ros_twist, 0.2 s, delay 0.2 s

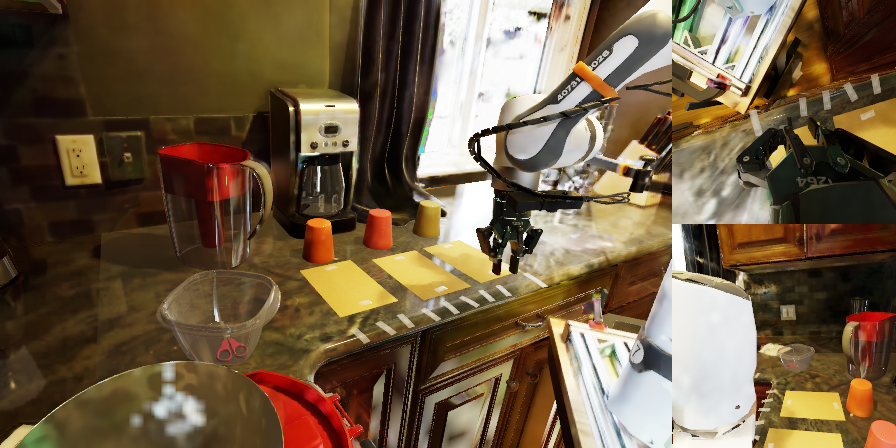R 230 -209 38, -8 12 -99, 86 50 -1, 32. Camera 326 593 416, 31 -87 -37, -94 -35 4

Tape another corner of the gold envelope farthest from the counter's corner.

twist: {linear: {x: 0.001, y: -0.003, z: -0.022}, angular: {x: -0.02, y: -0.01, z: -0.03}}
gripper: {position: 0.031}
